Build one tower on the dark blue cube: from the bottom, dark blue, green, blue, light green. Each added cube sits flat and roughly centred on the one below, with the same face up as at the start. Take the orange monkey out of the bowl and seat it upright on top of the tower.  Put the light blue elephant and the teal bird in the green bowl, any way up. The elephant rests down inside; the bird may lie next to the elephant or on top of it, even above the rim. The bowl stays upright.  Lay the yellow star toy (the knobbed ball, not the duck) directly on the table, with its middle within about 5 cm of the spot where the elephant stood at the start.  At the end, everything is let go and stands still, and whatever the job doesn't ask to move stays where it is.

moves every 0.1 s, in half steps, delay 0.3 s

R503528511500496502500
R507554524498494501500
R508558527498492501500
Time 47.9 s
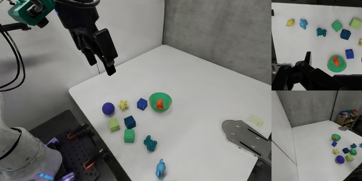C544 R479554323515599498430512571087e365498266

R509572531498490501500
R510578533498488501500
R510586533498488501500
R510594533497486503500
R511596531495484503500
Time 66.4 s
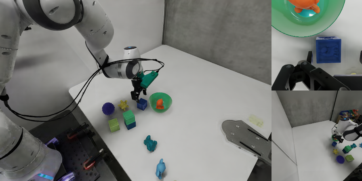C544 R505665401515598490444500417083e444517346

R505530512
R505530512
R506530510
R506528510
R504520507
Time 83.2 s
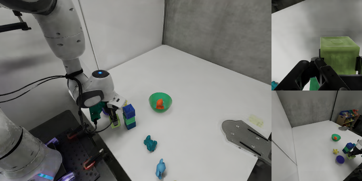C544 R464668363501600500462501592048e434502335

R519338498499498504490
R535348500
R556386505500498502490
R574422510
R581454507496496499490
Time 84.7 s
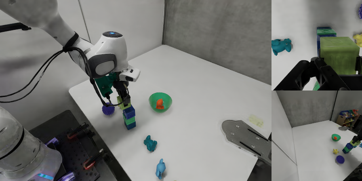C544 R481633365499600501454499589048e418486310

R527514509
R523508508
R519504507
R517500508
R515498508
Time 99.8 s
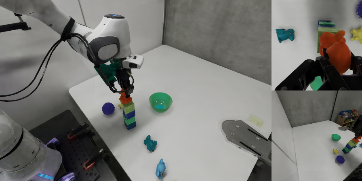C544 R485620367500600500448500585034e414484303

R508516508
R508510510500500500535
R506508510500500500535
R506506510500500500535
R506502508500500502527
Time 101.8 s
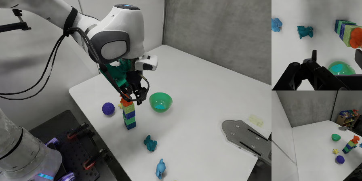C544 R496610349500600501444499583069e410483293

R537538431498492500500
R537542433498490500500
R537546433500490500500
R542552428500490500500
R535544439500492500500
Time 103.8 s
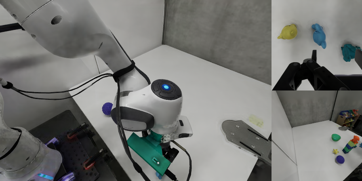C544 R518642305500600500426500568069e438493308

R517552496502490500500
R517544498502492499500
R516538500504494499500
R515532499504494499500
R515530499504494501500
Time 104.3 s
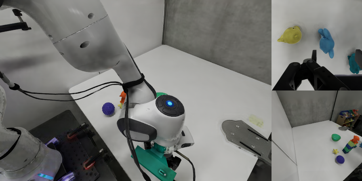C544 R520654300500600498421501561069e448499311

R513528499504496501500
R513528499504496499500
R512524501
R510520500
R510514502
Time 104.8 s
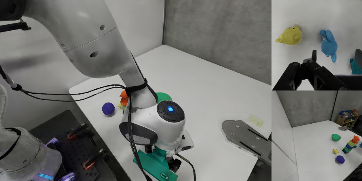C544 R521658300499600498419501558069e452502311

R510510502
R509508504
R509508504
R508508502
R506506499
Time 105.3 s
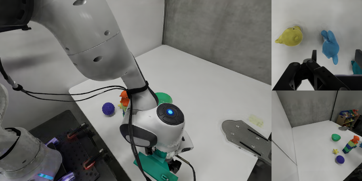C544 R521660299500600498418501558069e453503311

R502504500
hold
hold
hold
hold
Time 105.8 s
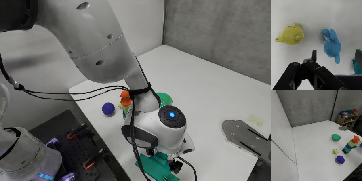C544 R523661299500600500418500557069e455505310

hold
R502520499
R507542498500498500500
R507562498
R505576495
R505574495
R505564497
R507544498500498502460
R508528500500498500460
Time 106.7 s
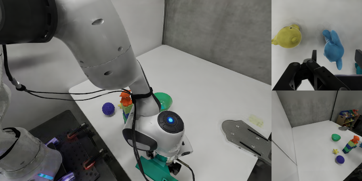C544 R523668300500600500418500557069e459509310

R508514500500500500460
R506508501500500500460
R504504501500500500460
R502504500500500500463
R496488499500500500469
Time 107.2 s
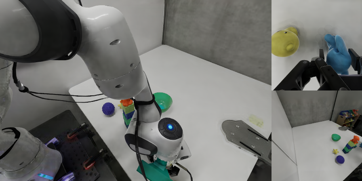C544 R523675300500600500417500556042e464514310

R492472500500500500469
R493442513501500502469
R494414525
R492406550502500507490
R487408571504500509490
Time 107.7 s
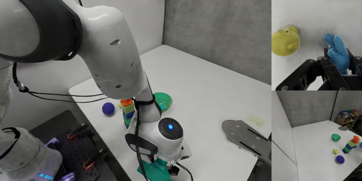C544 R524675300500600500417500556031e464514310

R482418584503502511490
R481434588502502511490
R483444586501502513490
R488452585501502513490
R494456585501502513490
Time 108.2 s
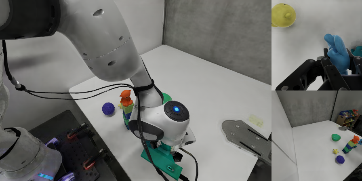C544 R526664309499600503417497556031e458508312

R496460585502502511490
R498462586502502511490
R497466590500502510490
R498468592500502510490
R498470592499502512490
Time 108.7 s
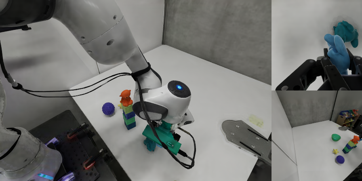C544 R526657328494600507417491555031e453505317

R500474593499502512490
R503478589499502512490
R505484590497502512490
R505490590497502512490
R507494590497502512490
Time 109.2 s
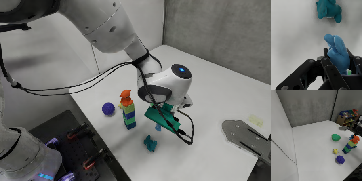C544 R527651347490599511418485555031e451506321

R507496592499500512490
R507498592499502514490
R509498593501502515490
R508500595502502517490
R510502597506502520490
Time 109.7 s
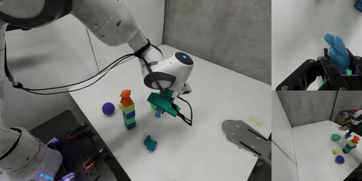C544 R528648365485598514418479554031e453509325

R510504597507502522490
R509506591507504524490
R510506568506504520490
R509512556504504517490
R508514545502504517490
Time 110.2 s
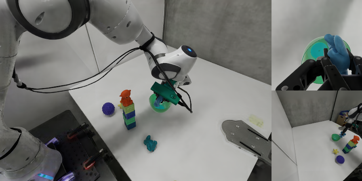C544 R529647383476595519420469552031e457516329

R505516540503502515490
R502514535501502515490
R501512529499502512490
R500510525499502512490
R499508520500504510490
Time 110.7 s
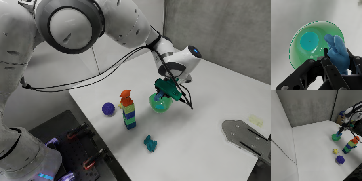C544 R531649394469592524423461550031e462524332

R497508520498504510490
R496506517498504510490
R494506515498502510490
R494504509496502509490
R495502503496502509490
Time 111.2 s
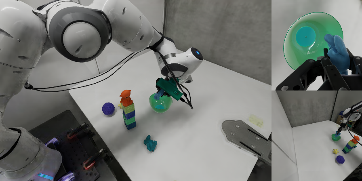C544 R532651398466590526424457549031e464528333

R494500501494502507490
R494500499494502507490
R492500498494502507490
R490500498494502507490
R493500496495502505490
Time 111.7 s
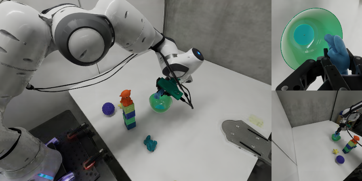C544 R532652400464589527425455548031e465531333

R497502495
R499502496
R501502494
R501502496
hold
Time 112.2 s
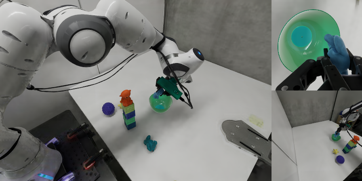C544 R531651401462589526427454550031e466532333

hold
hold
hold
R500524502
R501550506
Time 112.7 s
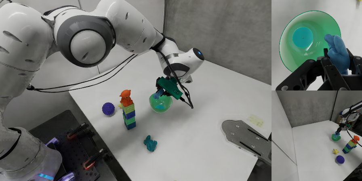C544 R531652400462589525427454550031e466532333

R502574507
R505592512
R510590511
R512584511
R514566512503500495490
R514554510505498495490
R514536510505498495490
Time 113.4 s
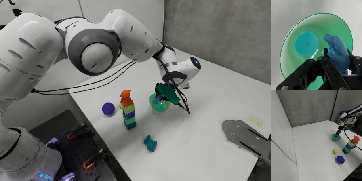C544 R530664400460589524428454551031e468540335

R512524509505498495490
R513514507505498495514
R511510507505498495514
R509506506505498495514
R509504506505498495508
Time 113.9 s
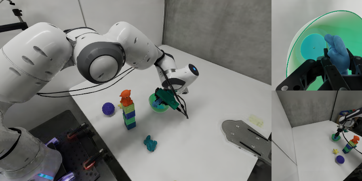C544 R530672400460589524428454552031e470546336

R512476495505498495500
R517448481505498495500
R530408470
R540374460
R516382492499500498504
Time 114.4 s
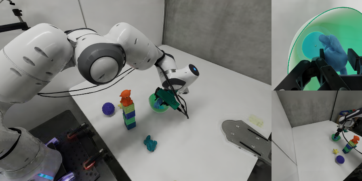C544 R532672400461589524427454551045e470546336

R491404527497502497500
R470438548495502497500
R449470568491504496505
R439488574489504495506
R439494576489506493500
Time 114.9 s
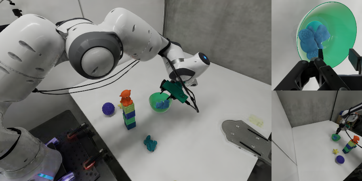C544 R539656399464589527427455551049e470539332

R454496555491506494500
R451496550491508494505
R448496547491508494505
R442498554492508492500
R449496541494506492500
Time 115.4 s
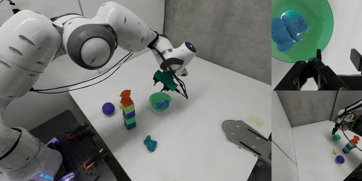C544 R531653415466591524427459554055e464538340

R438496536494508492505
R428498532492508492505
R416498531492508492500
R429496520491506494500
R420496506491508494505
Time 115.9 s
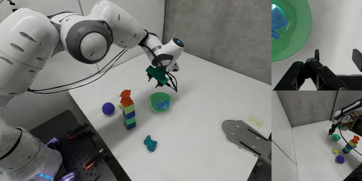C544 R523654426470593522427462557061e460537345

R414498490492508492505
R402500480492510492500
R417496476494508492500
R415494461492508492506
R414494446492508492506
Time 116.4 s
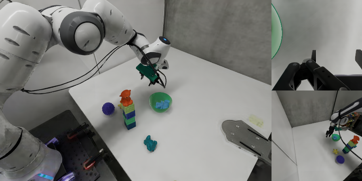C544 R512656433473594520428466561070e454534349

R407498432492510492505
R422494438494510492500
R422494430492512492510
R422492422490514489510
R418494412489516487508
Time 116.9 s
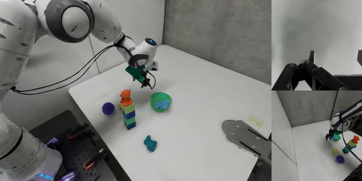C544 R497659431478596517429472564076e447525350

R432492422490512489500
R434492414487514485500
R440492409484518482500
R442494406482520479500
R448492416486518482500
